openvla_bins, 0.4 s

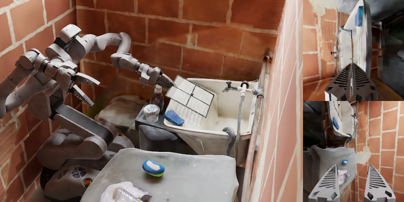R -256 -32 1457, 87 48 -8, 32 -69 -65, 119. L 137 -89 1979, 88 47 -8, -32 70 63, 4. Camera 1088, 0 -83 -56

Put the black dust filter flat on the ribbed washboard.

128 128 128 128 128 128 253 118 130 135 127 130 124 0
